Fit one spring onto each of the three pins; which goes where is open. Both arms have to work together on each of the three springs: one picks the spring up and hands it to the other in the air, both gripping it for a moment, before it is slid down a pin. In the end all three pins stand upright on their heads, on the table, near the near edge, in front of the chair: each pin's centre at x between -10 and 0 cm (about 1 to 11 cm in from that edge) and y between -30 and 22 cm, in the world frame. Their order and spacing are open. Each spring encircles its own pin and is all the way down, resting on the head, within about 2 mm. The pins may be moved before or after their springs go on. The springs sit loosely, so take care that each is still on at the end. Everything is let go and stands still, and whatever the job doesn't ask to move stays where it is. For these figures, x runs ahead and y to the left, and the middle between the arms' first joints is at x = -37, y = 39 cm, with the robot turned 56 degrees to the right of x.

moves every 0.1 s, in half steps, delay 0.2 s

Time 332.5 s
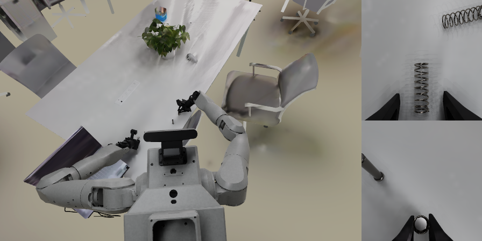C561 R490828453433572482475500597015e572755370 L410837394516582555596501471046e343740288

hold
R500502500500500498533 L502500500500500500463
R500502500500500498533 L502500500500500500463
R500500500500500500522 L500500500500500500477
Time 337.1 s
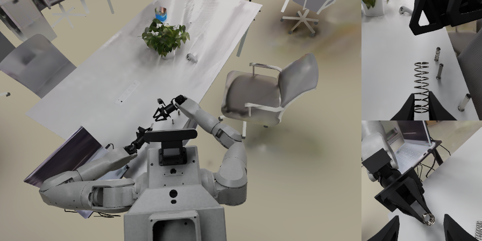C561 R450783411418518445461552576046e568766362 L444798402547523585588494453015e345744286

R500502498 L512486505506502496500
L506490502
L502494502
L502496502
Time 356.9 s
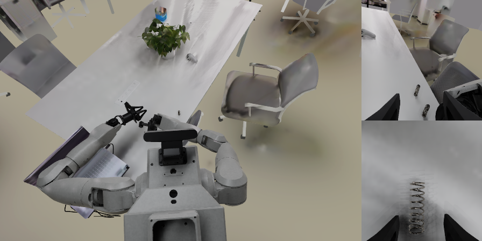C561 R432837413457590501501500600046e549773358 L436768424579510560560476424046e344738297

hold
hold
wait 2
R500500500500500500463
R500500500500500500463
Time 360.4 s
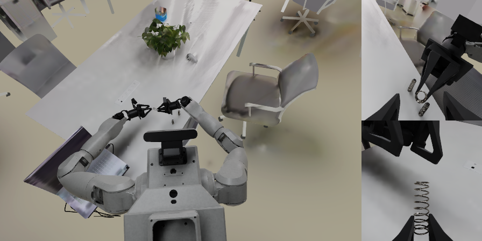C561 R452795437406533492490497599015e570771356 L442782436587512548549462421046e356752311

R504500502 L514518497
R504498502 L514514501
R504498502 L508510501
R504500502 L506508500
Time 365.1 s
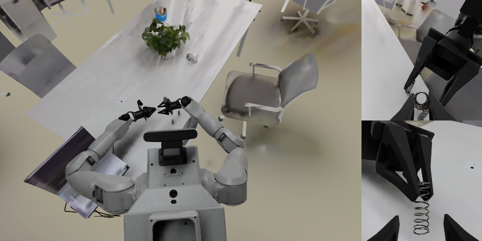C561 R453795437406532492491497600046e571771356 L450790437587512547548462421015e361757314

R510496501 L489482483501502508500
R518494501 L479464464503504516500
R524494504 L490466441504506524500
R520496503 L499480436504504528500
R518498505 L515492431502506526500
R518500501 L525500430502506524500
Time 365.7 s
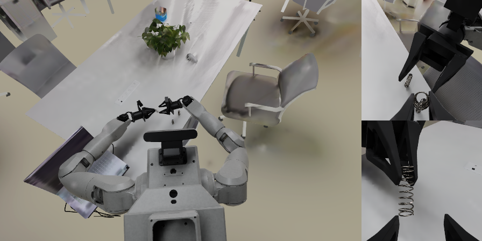C561 R456793437406532491489498599047e573771355 L449785431586521546551469420015e356752310

R518500499 L529506430502506526500
R514498499 L529506432502506524500
R514498499 L527510434502506524500e488492475
R516496499 L531512434504506526500e492498479
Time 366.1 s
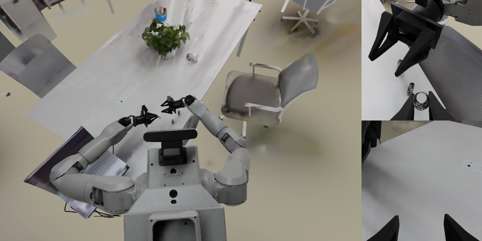C561 R459793438406532492491497600047e575770355 L456785417583536544552480417015e350746305

R514496497 L533518434502506524500
R516494499 L539528437500508524500
R516492499 L538536449502506528500
R514492501 L535532458504504524500
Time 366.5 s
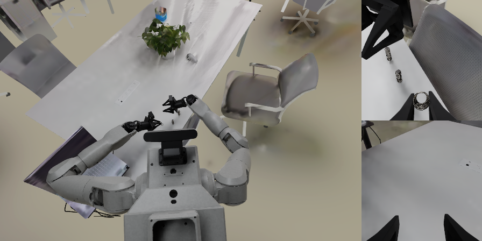C561 R462791439406532492491497600047e577770355 L462788405577549541551492415015e349746302

R502486504 L529530482503504510500
R492484503 L526530498
R486480501 L515536509
R486480503 L512530507
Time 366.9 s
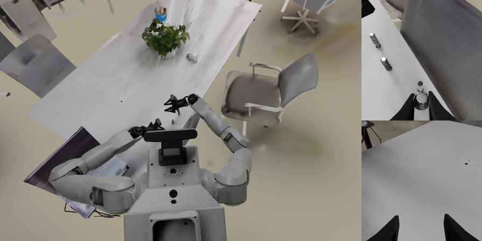C561 R465790439406533493491498600047e579769355 L467796399570559540550500413015e350748303

R488482503 L512524503
R488484503 L506512500
R484484503 L502506498
R482482503 Le505510492
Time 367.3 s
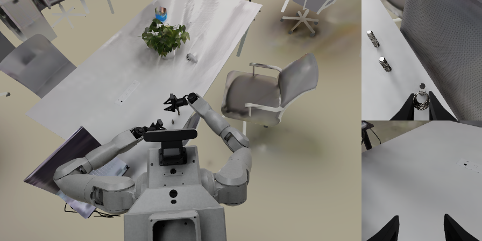C561 R465788440406533493492498600047e579769355 L469801400570559540550500413015e353751305

R482480503 L502504498e504510494
R484482503 L504506496
R486484503 L504506494
R488488501
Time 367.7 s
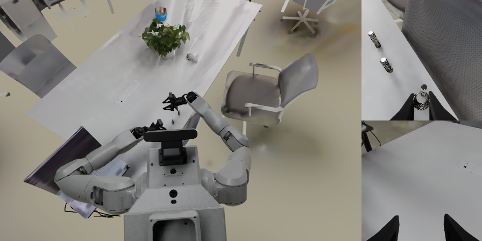C561 R463786440406533492491498600047e578768357 L469801401570558541550501414015e353752304

R492492499
R494494500
R494496500
R494494500
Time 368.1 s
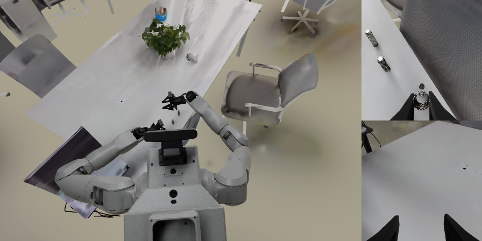C561 R461785441406533492491498600047e577768357 L469802400570558541550500413015e354752304

R494494500
R496496500
R496498500
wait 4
L508510505
L517518509
L525524514
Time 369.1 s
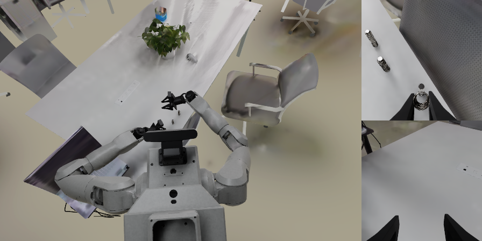C561 R461784441406533492491498600047e576768358 L469802400570558540550500413015e354752304

L527524512
L517514511
L507514509
L504516506
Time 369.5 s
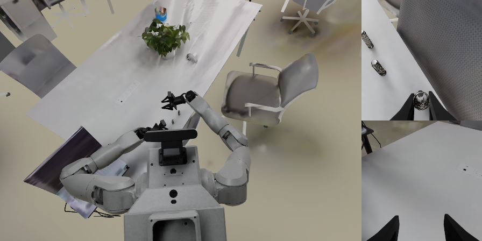C561 R461784441406533492491498600047e576768358 L473806402571558540550499413015e357756306

L502520506
L504512502
L504510502
L502512502
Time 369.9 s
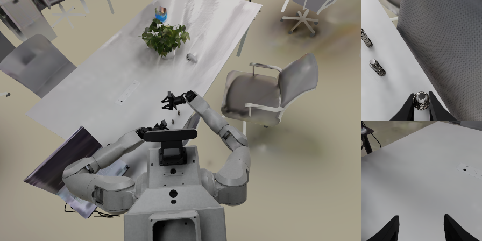C561 R461784441406533492491498600047e576768358 L474809403570559540550499413015e359758307

L502516502
L502514500
L502510500
L500506500
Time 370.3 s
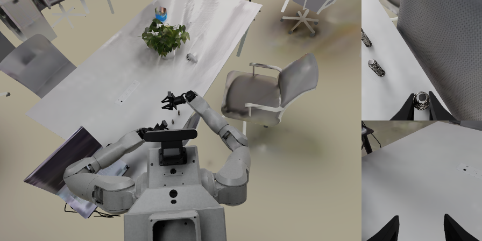C561 R461784441406533492491498600047e576768358 L475811404570559540550500413015e360759308

hold
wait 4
L500506498
L502508498
L502510498
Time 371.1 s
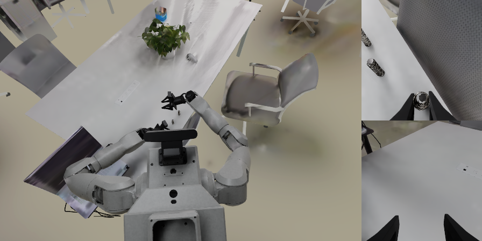C561 R461784441406533492491498600047e576768358 L475812404570558540550500413015e360759308

L502510500
L502510500
L502510500
L504510500
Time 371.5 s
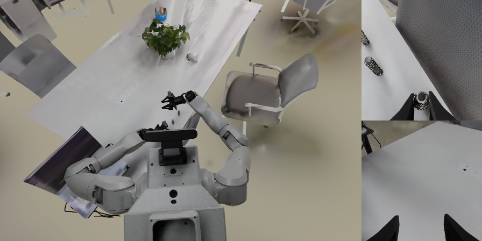C561 R461784441406533492491498600047e576768358 L475814404570559540550500413015e361760308

L504512500
L502510502
L502510500
L502510502
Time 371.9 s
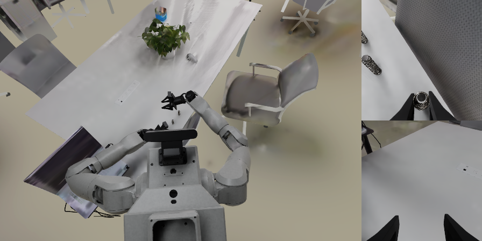C561 R461784441406533492491498600047e576768358 L476816404570559540550500413015e361761308

L502510500
L502506500
hold
hold
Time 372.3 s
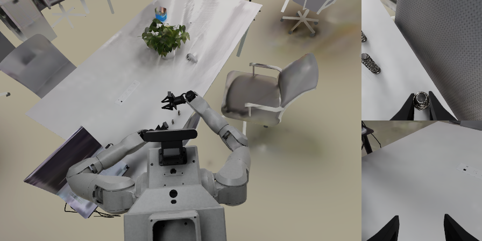C561 R461784441406533492491498600047e576768358 L476817404570558540550500413015e362762308

hold
L502508500496498506500
L504512502493500512500
L510516503491500517500
L509514509491500519500
L509516511493500518500
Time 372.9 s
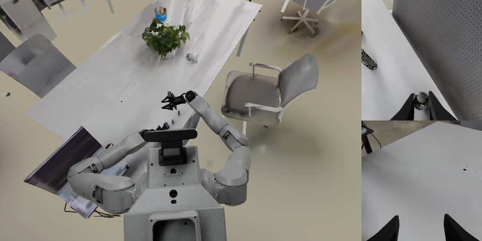C561 R461784441406533492491498600047e576768358 L476820403567564538550499413015e363762309

L505520510495500512500
L501514508497500508500
L500512506
L500512504
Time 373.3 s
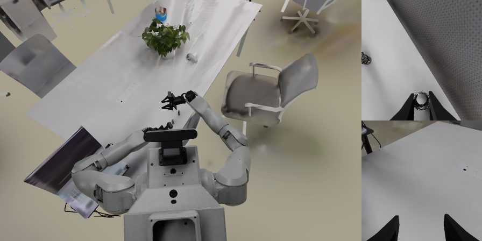C561 R461784441406533492491498600047e576768358 L478825404560573534550499413015e366764314

L500512504500500502500
L500512502
L502512502498500502500
L502508504
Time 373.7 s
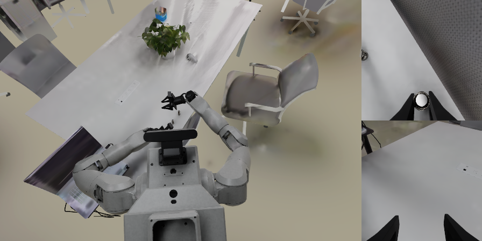C561 R461784441406533492491498600047e576768358 L478828404558574533550500413015e367764314

L502506504
L500504504
hold
hold
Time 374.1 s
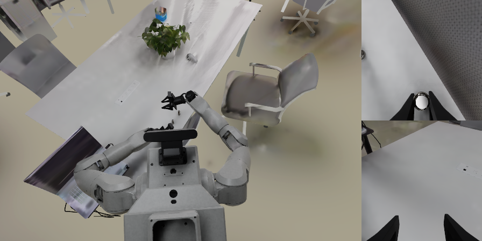C561 R461784441406533492491498600047e576768358 L478830405558574533550500413015e368765315

hold
hold
L498502500500500500532
L498502500500500500532
L500500500500500500522
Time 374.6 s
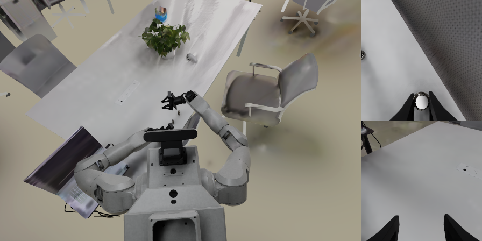C561 R461784441406533492491498600047e576768358 L478830405558574533550500413020e368765315

L502496500500500500505
hold
hold
hold
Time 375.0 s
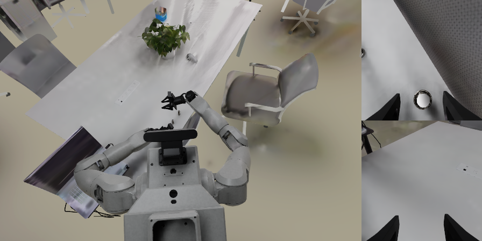C561 R461784441406533492491498600047e576768358 L477831405557575533550500413046e368765315

L498472498
L494448498
L492430497
L482428503
L447430510
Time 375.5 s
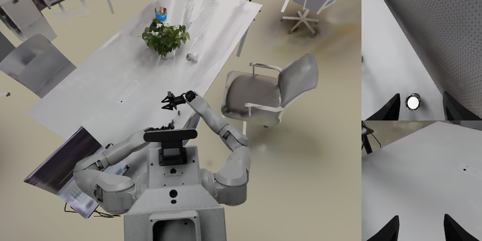C561 R461784441406533492491498600047e576768358 L479824403559575532549499413046e367764315

L419432516
L431458517
L461486513
hold
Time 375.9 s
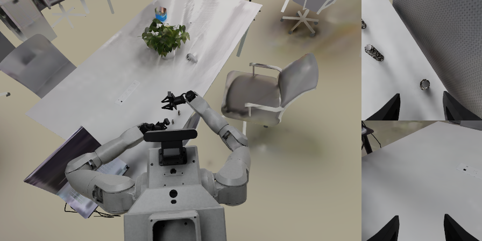C561 R461784441406533492491498600047e576768358 L473812404559574531548498412046e361757314

L511504491
L504500498
hold
L496498504
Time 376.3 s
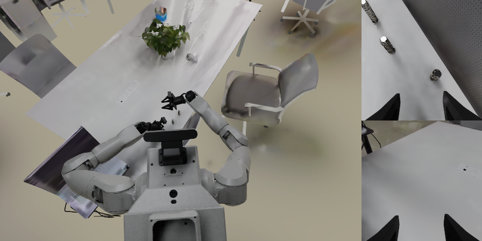C561 R461784441406533492491498600047e576768358 L467811406557575533550500413046e358754313

hold
hold
hold
hold
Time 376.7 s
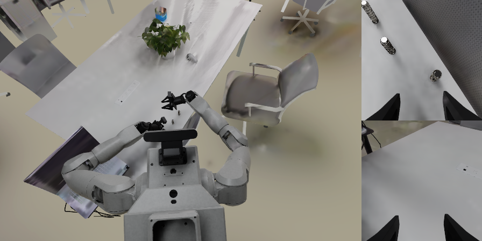C561 R461784441406533492491498600047e576768358 L467810406557575533550500413046e358754313

hold
hold
hold
hold
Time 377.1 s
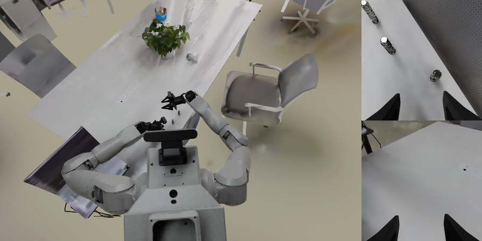C561 R461784441406533492491498600047e576768358 L467810406557575533550500413046e358754313

hold
hold
hold
hold
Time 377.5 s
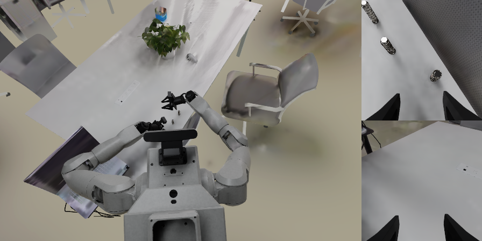C561 R461784441406533492491498600047e576768358 L467810406557575533550500413046e358754313

done
